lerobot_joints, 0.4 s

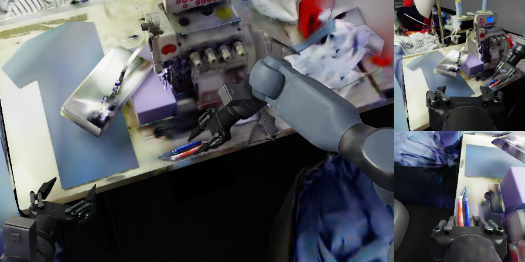R joints 20 67 -77 38 49 9 -63, 643 -92 13, 1 62 -79, 100 6 7, 37. L joints -13 -10 50 -121 -91 27 -13, 547 193 229, 73 -42 -54, -50 -87 0, 81. Camera 133 79 1150, 43 -15 -89, -33 -94 0
{"right_j1.pos": 19.7, "right_j2.pos": 66.6, "right_j3.pos": -76.9, "right_j4.pos": 37.8, "right_j5.pos": 49.0, "right_j6.pos": 8.6, "right_j7.pos": -63.1, "right_grip.pos": 36, "left_j1.pos": -13.1, "left_j2.pos": -10.3, "left_j3.pos": 49.5, "left_j4.pos": -120.6, "left_j5.pos": -90.5, "left_j6.pos": 26.8, "left_j7.pos": -13.0, "left_grip.pos": 79}

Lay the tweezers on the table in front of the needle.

{"right_j1.pos": 20.7, "right_j2.pos": 65.7, "right_j3.pos": -76.8, "right_j4.pos": 39.3, "right_j5.pos": 49.1, "right_j6.pos": 7.7, "right_j7.pos": -63.5, "right_grip.pos": 37, "left_j1.pos": -13.3, "left_j2.pos": -9.9, "left_j3.pos": 49.3, "left_j4.pos": -120.8, "left_j5.pos": -90.6, "left_j6.pos": 27.1, "left_j7.pos": -12.6, "left_grip.pos": 80}
